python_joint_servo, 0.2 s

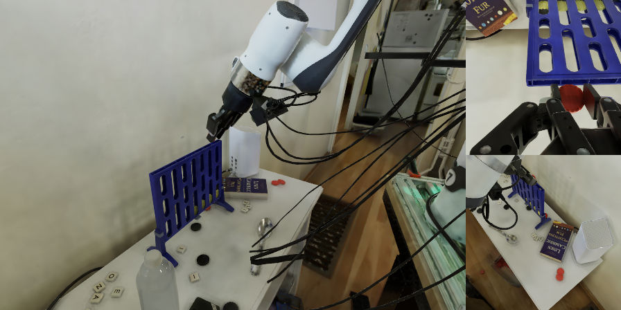R joints -43 15 38 -134 -89 169 90, 592 6 278, 54 -12 -84, 22 98 0, 31. Camera 326 569 503, 32 -85 -42, -93 -36 1
arm.servo_j([-0.755, 0.258, 0.666, -2.335, -1.559, 2.944, 1.574])
arm.gripper.move(0.031)

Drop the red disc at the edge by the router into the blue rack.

arm.servo_j([-0.736, 0.285, 0.666, -2.312, -1.582, 2.933, 1.583])
arm.gripper.move(0.000)
